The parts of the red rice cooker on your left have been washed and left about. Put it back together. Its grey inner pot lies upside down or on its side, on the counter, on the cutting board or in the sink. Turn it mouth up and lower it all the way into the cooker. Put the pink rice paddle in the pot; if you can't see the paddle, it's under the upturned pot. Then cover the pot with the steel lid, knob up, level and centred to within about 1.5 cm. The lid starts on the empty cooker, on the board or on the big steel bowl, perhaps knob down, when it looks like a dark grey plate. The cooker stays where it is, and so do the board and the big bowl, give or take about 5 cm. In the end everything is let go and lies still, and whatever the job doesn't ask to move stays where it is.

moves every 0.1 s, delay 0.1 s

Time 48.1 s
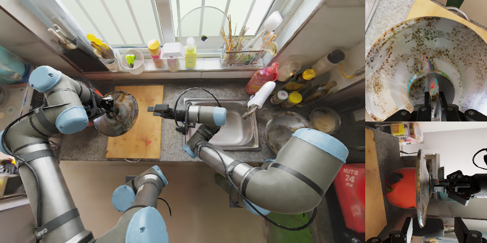C576 R457668305402516513484401503060 L408673307509600500412508452013

R503491499 L499496501500500503490
R502492500500501500500 L499496501
R503493500 L499497501500500502490
R503493500501502500500 L499496501
R503494500 L499496501500500502490
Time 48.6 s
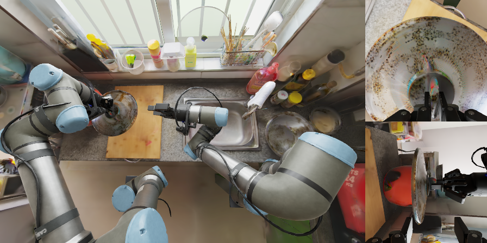C576 R458665305402516515484401503060 L407672307506600500412505452013

R502494500 L499497501
R502495500 L499498501
R502495500 L499498501500500501490
R502495501500501500500 L499498501
R502495501 L499498501500500502490
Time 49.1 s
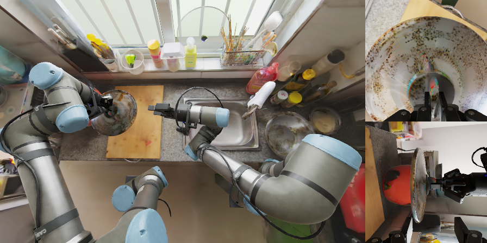C576 R458663305403516516484401502060 L407671307504600500412503452013

R502495501 L499498501
R501496500 L500498501
R501496500
R501496500500501500500 L500498501500500501490
R502495500
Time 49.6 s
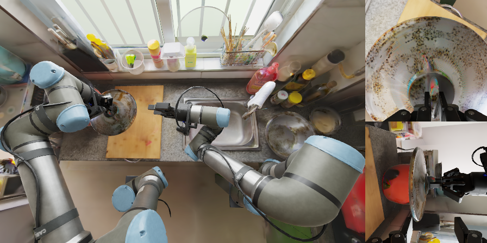C576 R459662305403516517484401503060 L407670308502600500412502452013

R502496500 L499498501
R502496500 L499498500501500501490
R502496500500501501500
R502496500 L500499500
R502497501
